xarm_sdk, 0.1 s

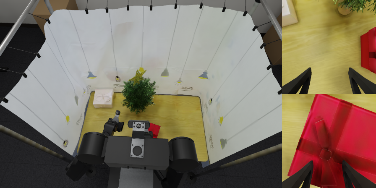R 233 -35 116, 40 3 -92, 7 -100 0, 49. L 277 169 207, 48 -12 -87, -25 -97 0, 63. Camera -162 -22 1380, 51 3 -86, 6 -100 0
right.set_servo_cartesian([232.8, -34.7, 115.7, 179.9, -23.5, 4.1])
right.set_gripper_position(415)
left.set_servo_cartesian([277.3, 168.8, 207.3, -179.9, -30.0, -14.5])
left.set_gripper_position(538)

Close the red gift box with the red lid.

right.set_servo_cartesian([232.7, -34.2, 116.6, 179.7, -23.5, 4.3])
right.set_gripper_position(421)
left.set_servo_cartesian([277.4, 168.9, 207.3, -179.9, -30.1, -14.5])
left.set_gripper_position(545)
